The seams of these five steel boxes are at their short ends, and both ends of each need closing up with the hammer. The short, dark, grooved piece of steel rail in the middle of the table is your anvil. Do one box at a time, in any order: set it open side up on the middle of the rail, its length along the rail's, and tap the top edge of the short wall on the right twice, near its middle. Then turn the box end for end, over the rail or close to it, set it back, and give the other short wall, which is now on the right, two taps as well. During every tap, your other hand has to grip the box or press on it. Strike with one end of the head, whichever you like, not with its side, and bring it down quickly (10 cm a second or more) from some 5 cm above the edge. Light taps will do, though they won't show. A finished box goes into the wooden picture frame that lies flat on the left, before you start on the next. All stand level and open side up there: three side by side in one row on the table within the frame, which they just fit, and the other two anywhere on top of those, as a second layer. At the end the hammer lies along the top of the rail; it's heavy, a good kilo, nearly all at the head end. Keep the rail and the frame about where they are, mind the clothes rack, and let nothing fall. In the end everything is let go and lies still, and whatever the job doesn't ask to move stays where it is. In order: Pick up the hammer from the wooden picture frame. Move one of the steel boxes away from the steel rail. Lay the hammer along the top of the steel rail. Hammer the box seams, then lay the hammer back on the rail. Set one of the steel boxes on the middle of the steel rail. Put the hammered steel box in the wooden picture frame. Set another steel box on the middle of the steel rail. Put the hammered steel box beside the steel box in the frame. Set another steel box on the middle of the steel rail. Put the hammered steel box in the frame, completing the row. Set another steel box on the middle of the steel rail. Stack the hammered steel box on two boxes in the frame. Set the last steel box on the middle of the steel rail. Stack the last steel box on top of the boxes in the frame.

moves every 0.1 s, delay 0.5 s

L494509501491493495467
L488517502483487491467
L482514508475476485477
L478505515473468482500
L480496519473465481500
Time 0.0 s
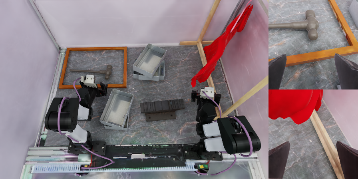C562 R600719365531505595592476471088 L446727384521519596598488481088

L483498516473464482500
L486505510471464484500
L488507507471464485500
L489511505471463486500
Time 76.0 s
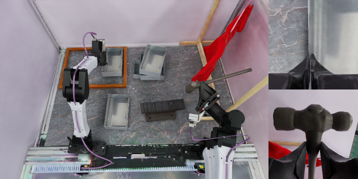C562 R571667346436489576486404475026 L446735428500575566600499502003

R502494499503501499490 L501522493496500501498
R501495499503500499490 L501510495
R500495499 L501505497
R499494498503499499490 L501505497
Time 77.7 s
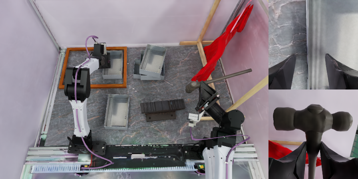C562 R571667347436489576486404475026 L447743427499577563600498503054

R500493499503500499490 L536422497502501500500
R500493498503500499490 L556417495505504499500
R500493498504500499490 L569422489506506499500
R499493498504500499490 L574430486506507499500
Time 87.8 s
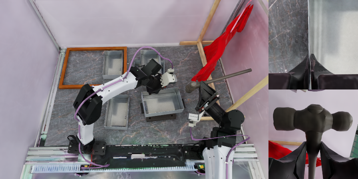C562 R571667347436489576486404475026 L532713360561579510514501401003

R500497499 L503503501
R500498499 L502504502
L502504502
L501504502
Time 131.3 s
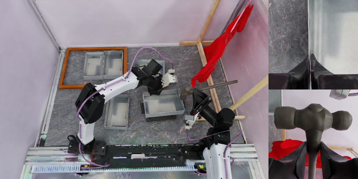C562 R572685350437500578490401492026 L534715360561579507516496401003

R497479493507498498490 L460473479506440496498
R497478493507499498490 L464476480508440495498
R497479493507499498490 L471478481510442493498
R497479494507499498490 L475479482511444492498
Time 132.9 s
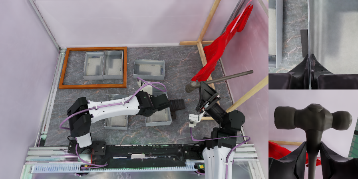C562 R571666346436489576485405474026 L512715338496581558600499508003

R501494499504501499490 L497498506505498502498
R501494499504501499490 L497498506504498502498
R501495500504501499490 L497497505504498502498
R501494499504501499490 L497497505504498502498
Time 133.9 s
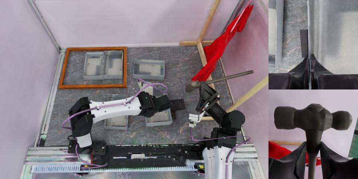C562 R571666346436489576485405474026 L513715338495581559600499509009

R499494498504499499490 L495492502
R499495498504499499490 L496493501
R498494498504499499490 L497493499
R498493497504499499490 L502481496497506500500
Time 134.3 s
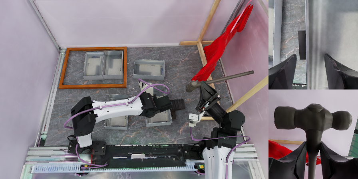C562 R572666346437488577485405474026 L513717339494580560599499511059

R498492497504499499490 L507470492493512500500
R498491497504499499490 L519457500493528499500
R498492497504499499490 L526454505493544498500
R498492497504499499490 L524466514496553500500
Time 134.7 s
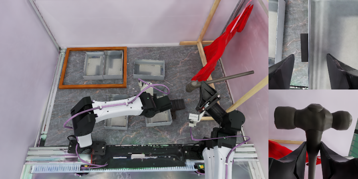C562 R572666346437489577485405474025 L512716340493578562599500511059

R498491497505499499490 L525476522499557499500
R498492498504499499490 L529487524502559498500
R499492498505499498490 L532494524504561497500
R498491497505500498490 L533499523506562496500
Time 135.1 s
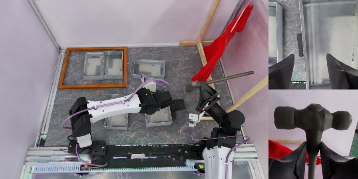C562 R572666346437489577486404474025 L516704340505580560600499494059

R498490497505500498490 L532500522508562495500
R499490497505500498490 L531501521510562493500
R500492499505501498490 L531504521510562491500
R500491498505500498490 L529512522509558491500
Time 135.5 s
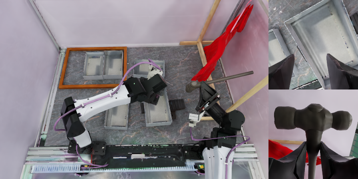C562 R571667346437489577486404475025 L519696350533580550584499445059

R499491498505500498490 L527519524508553491500
R500491498505500498490 L523531522503540494500
R499491497505500498490 L519537518499529496500
R499490497505500498490 L518537510497519497500
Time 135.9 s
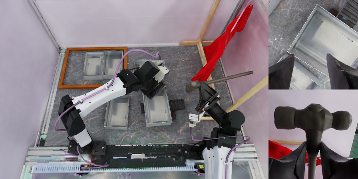C562 R571667346437489577486404475025 L522694356553577536553503415059

R499491497505500498490 L517535504495514497500
R499491498504500499490 L516525502495510496500
R499491498504500499490 L515519501496508495500
R499492498504500499490 L514514502496506495500
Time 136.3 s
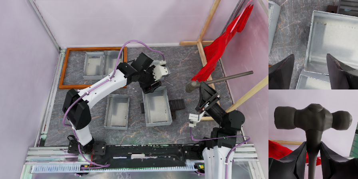C562 R571667346437489577486404474025 L523703364561577516520504402059

R500491498504500499490 L513509502497506494500
R500491498504500499490 L513508502497505494500
R500491498504500499490 L513506502497505493500
R499491497505500499490 L513506502497505493500
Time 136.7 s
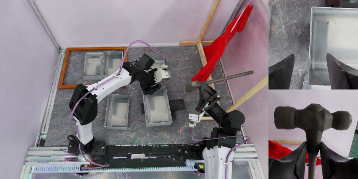C562 R571666346437489577485405474025 L524711364559580509513501401059

R499491497505500499490 L513506501497505493500
R499491498504500499490 L512505501498505494500
R500492498504500499490 L509502499498504495500
R500492498504500499490 L506499498499503496500
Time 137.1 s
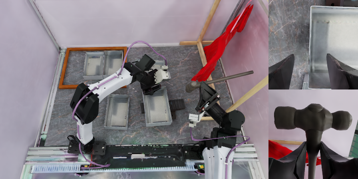C562 R571666346437489577485405474025 L524712365559580509513501401059

R499491497504500499490 L503498498499502498500
R499492498504500499490
R499492498504500499490 L499501498
R499492498504500499490 L498501499
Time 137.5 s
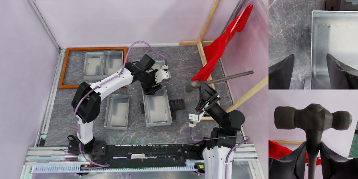C562 R571666346437489577485405474025 L526714365562578506510499401059

R500492498504500499490 L498501499
R500492498504500499490 L498501499
R500492498504500499490 L498501499
R499492498504500499490 L498501499
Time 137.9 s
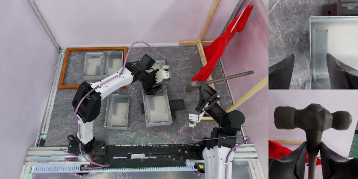C562 R571666346437489577485405474025 L527714365564576504508498400059

R499492498504500499490 L498501499
R499492498504500499490 L498501499
R500492498504500499490 L498501500
R500492498504500499490
R499492498504500499490
R499492498504500499490
R499492498504500499490
R500492498504500499490
R500492498504500499490 L500500501501499500460
R500492498504500499490 L500500501501499500460
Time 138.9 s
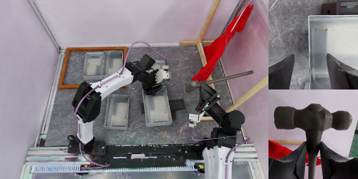C562 R571666346437489577485405474025 L527714365564577503508498400059

R499492498504500499490 L500500501500500500460
R499492498504500499490 L501499500500500499479
R499492498504500499490 L501499500500500499484
R500492498504500499490
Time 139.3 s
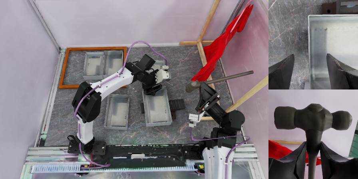C562 R571666346437489577485405474025 L527714365564577504508498400048

R500492498504500499490
R500492498504500499490
R499492498504500499490
R499493498504500499490
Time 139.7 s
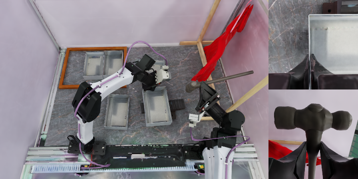C562 R571666346437489577485405474025 L527714365563577504509498400003

R499493498504500499490
R500494499504500499490
R500494499504500499490 L499484508501493499498
R500494499504500499490 L497469516501487499498
R499493498504500499490 L487460519501467498498
R499493498504500499490 L477453518502451495498
R499493498504500499490 L465466499499441497498
R500493499504500499490 L458471484499439497498
R500494499504500499490 L463474475501439496498
R500493498504500499490 L470480469502439495498
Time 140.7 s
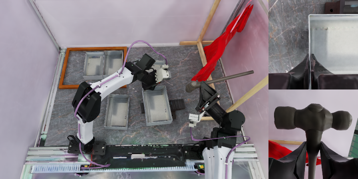C562 R571666346437489577485405474025 L525711369560579514522500403003

R499493498504500499490 L477485468503439494498
R499493498504500499490 L479487468504439493498
R499493498504500499490 L486490469506442491498
R500493498504500499490 L492492469509445490498
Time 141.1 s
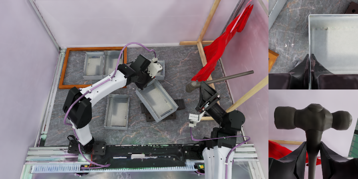C562 R571666346437489577485405474025 L513708366543581539565502424003

R500493498504500499490 L496494473510454490498
R500493499504500499490 L499497478509461491498
R499493498504500499490 L501498488508469492498
R499493498504500499490 L504497493507475493498
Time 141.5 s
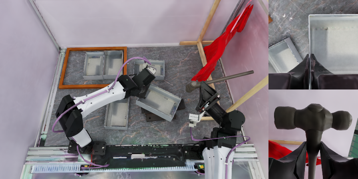C562 R571666346437489577485405474025 L509708353516582556595502469003

R500493498504500499490 L507491499508483493498
R500494499504500499490 L510485503509490493498
R500494499504500499490 L510482506509494494498
R499493498504500499490 L508482507509496495498
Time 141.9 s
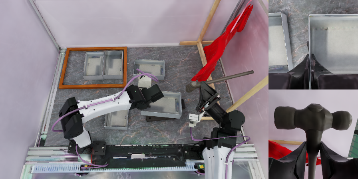C562 R571666346437489577485405474025 L509711343502580560600500497003

R499493498504500499490 L507482508509496496498
R499493498504500499490 L505483508509496497498
R500493499504500499490 L505483508509497497498
R500493499504500499490 L505484508509497497498
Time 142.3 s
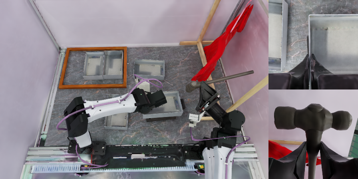C562 R571666346437489577485405474025 L510713341497581559600497508003

R500493498504500499490 L504485507508497497498
R499493498504500499490 L502489506506498498498
R499492498504500499490 L500492505504498499498
R500493498504500499490 L498495504
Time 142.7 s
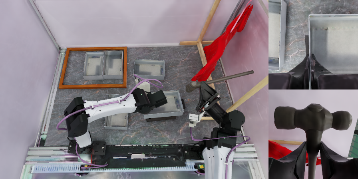C562 R571666346437489577485405474025 L510712341498580560599496509003

R500493498504500499490 L499497502
R500493498504500499490
R499493498504500499490
R499493498504500499490
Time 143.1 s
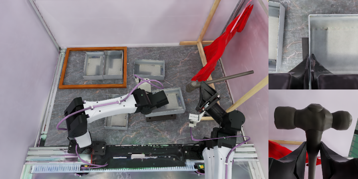C562 R571666346437489577485405474025 L512709343498577564599493511003

R498499499505499499490 L500505499499501504498
R497505501505498499490 L500510498497501507498
R495513503506497499490 L501516498497501508498
R492519503506496499490 L500523497497501508498
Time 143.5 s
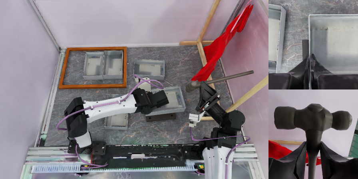C562 R571666346437489577485405474025 L511709343498576565599493511003

R492516501506496499490 L498523496497501507498
R494510501506497499490 L497520496498501505498
R498499499507499498490 L497517497499501504498
R499492498508500498490 L496517497499501504498
R500512501499500500490 L497517497499501503498
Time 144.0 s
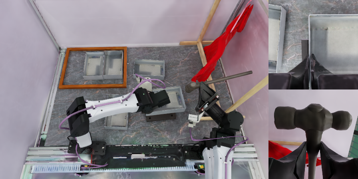C562 R570670347435488575486405472025 L512710343495577564599497511003

R500536506488500502490 L498515497499501503498
R501559507478500504490 L498514498499501503498
R501576508470500505490 L498513498499501503498
R501584503466501506490 L498513498499501503498
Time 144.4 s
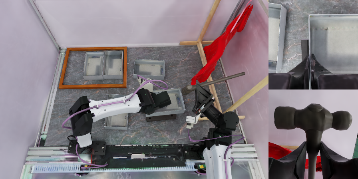C562 R569675347433488573487405472025 L512712343494577564599499511003

R500586499465500506490 L498512498
R498524498492499501490 L499509498
R496471498514498496490 L499507498
R495439493528497493490 L499507498
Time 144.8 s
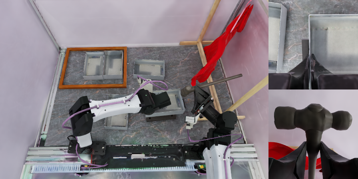C562 R569688349433499575490401490025 L512713343494577563599499511003

R494411488540498491490 L498506498
R493414487538497491490 L498506498
R492426486532497492490 L498506498
R494468492514497496490 L498506498
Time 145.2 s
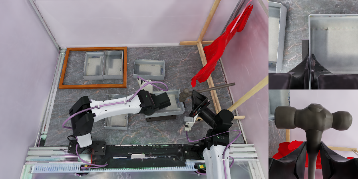C562 R570694349435504576492400499026 L512714343494577564599499511003

R496509499497497499490 L498506498
R496541502483497502490 L498506498
R497564503474497504490 L498506498
R496580500468497505490 L498506498
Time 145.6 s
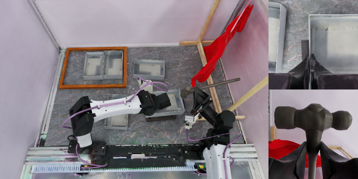C562 R570680349435491576488403478025 L512714343494576564599499511003

R495589496465497506490 L498506498
R495525495491497501490 L498506498
R495466496516497495490 L498506498
R497445494520497494490 L493493496497499502498
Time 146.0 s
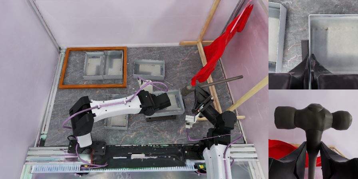C562 R570684350435495576489402485025 L512714343494576564599499511003

R500424491524499493490 L489480494496498502498
R499411487527500492490 L469471506495489501498
R499410484528500492490 L449463518495481500498
R496429483523499493490 L431467531496474499498
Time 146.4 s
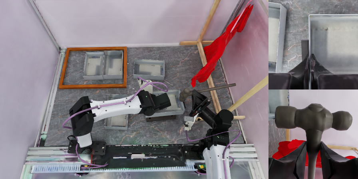C562 R571694350436504577492400499025 L512714343494576565599499511003

R497450485517499494490 L417470543498468499498
R497468490511498495490 L412473546500467499498
R497478492508498496490 L416478544502468497498
R496481493508498497490 L418482541504468498498
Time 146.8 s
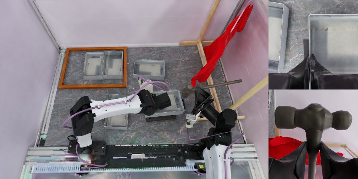C562 R572679349438496578489402486025 L509712344489577562599502515003

R496480493508498497490 L419484540505468498498
R496481494508498497490 L419485540506468498498
R496481494507498497490 L418486541507468499498
R496480493508498497490 L418489542508468500498
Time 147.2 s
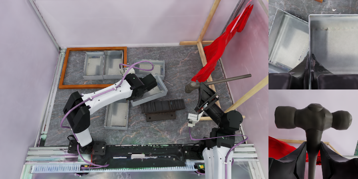C562 R572671347438490578487403478025 L482710362465578551587507549003

R497481494508499497490 L420490544509468500498
R498485496507500497490 L422489545510468500498
R500491498505500498490 L423487546512469499498
R500492498505501498490 L422486544514469499498
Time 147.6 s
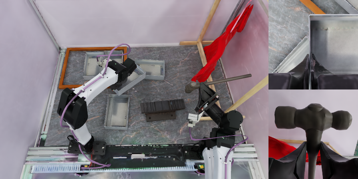C562 R572670347438490578487403478025 L460711372451578538569507572003

R500493498505501498490 L421487541514470499498
R500492498505501498490 L420488543515471499498
R501493499504501499490 L419489546517472500498
R501493499504501499490 L430493543517477501498
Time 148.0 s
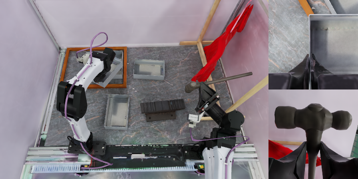C562 R571668346436489576486404475025 L435715384440578520542509590003

R501493499504501499490 L441497537515482502498
R501494499504501499490 L463499522511489502498
R501494499504501499490 L479499513508494502498
R501494499503501499490 L489493504506496502498
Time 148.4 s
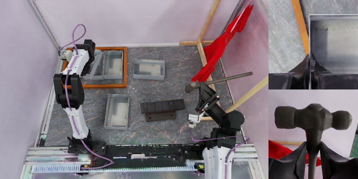C562 R571667346436489576486404474025 L411719396437577507514503599003

R501493499504501500490 L492490499504496502498
R501493499503501500490 L492487498504496501498
R501494499503500500490 L493485499505496502498
R500494499503500500490 L492484499505496502498
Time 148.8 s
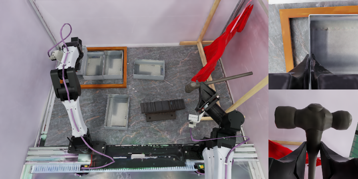C562 R571667346436489576485405474025 L398727403436577502501499600003

R500494499503500500490 L492483500505496502498
R500494499503500499490 L492482500505497502498
R500494499503500500490 L492482500505497502498
R500493499503500499490 L493482500504497502498
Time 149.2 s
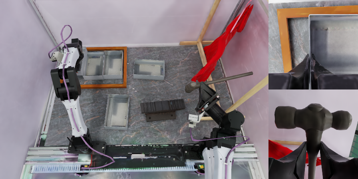C562 R571667346437489577485405474025 L398729402436577501501499600003

R499493498504500499490 L493482500504497502498
R499493498504500499490 L494483500504498501498
R499493498504500499490 L496483501504499501498
R500493499504500499490 L498484502504500501498
R500494499504500499490 L500485503503500501498
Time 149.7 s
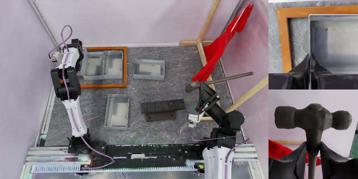C562 R571667346437489577485405474025 L397729402436577501500499600003

R499493498504500499490 L501490503
R499492497504500499490 L501496502
R499493498504500499490 L502502500
R499494499503500499490 L502504499
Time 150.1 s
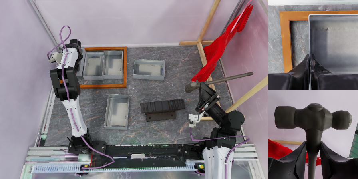C562 R571667346437489577485405474025 L396727401435576500498498600003

R499493498504500499490 L502504500
R499493498504500499490 L502504500
R500493498504500499490 L502504500
R499494498503500499490 L502504500
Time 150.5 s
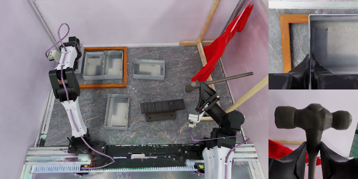C562 R571667346437489577485405474025 L395724402435576502498495600003

R499494498503499499490 L502504500
R499494498503499499490 L501504500
R499494498503499499490 L501504500
R498493498504499499490 L501504500
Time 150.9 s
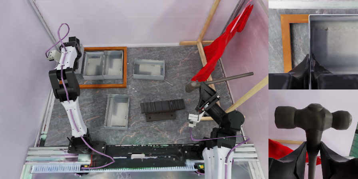C562 R572667346437489577485404474025 L396724402435576502498495600003

R498493497504499499490 L501504500
R498493498504499499490 L500509499
R498493497504499499490 L500515498498500499498
R498493498504499499490 L501523498
R498493497504499499490 L501528498497500498498
R498493498504499499490 L505530500
R498493498504499499490 L508529501498500498498
R498493498504499499490 L509529502
R498493497504499498490 L508529501497499498498
R499492497505500498490 L507532501497500498498
R499493498505500498490 L506534501
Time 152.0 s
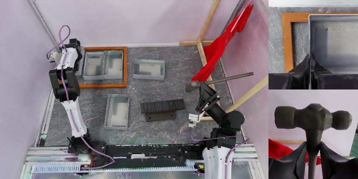C562 R572667346437489577486404475025 L396727401435576501498497600003

R500493498504500499490 L504534501
R500493499504500499490 L503533500
R500493498504500499490 L503529501
R500493498504500499490 L503526501
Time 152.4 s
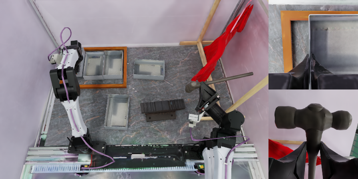C562 R571667346437489577486404475025 L397732401435576500497498600003

R500492498505500499490 L503522501
R500492498504500499490 L503519501
R500493499504501499490 L503518500
R500492498505501499490 L503518499
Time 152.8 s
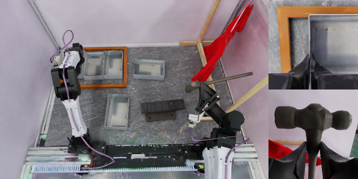C562 R571667346437489577486404475025 L397736400435576499497498600003

R501492498505501499490 L503518498
R501493499504501499490 L503518498
R501493499504501499490 L503517498
R501493499504501499490 L503512498
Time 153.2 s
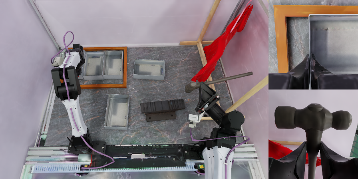C562 R571667346436489576486404475025 L397737401435576500497497600003

R501493499504501499490 L503505500
R501493499504501499490 L503501499
R501493499504501499490 L503501499
R501493499504501499490 L503501499
